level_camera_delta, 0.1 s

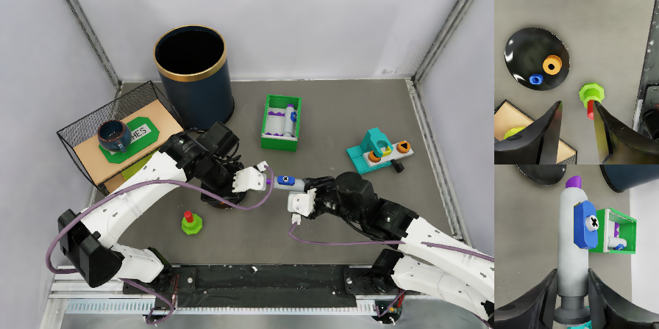R 127 782 363, -71 48 52, 6 -69 72, 32. L -88 772 344, 37 93 3, -7 6 -100, 35. Camera 965, -3 87 48, 100 3 0

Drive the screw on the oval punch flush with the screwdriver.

R500500500500500500468 L453533492498500519506
